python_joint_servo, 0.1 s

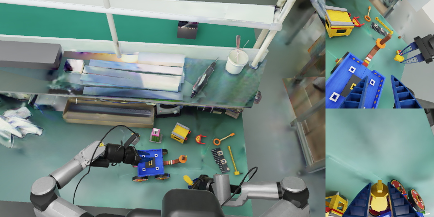R joints -59 -69 91 -134 147 -48 -42, 249 -111 114, 19 31 -93, -77 64 6, 28. L joints -38 74 -56 -97 -37 -44 -38, 350 118 218, 9 -86 -50, -67 -43 61, 39. Camera 57 56 1356, 45 1 -89, 6 -100 2
right.servo_j([-1.028, -1.200, 1.589, -2.342, 2.562, -0.842, -0.729])
right.gripper.move(0.028)
left.servo_j([-0.665, 1.291, -0.978, -1.690, -0.647, -0.764, -0.664])
left.gripper.move(0.039)

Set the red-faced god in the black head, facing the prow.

right.servo_j([-1.055, -1.156, 1.543, -2.323, 2.565, -0.721, -0.858])
right.gripper.move(0.013)
left.servo_j([-0.620, 1.332, -0.981, -1.796, -0.651, -0.722, -0.982])
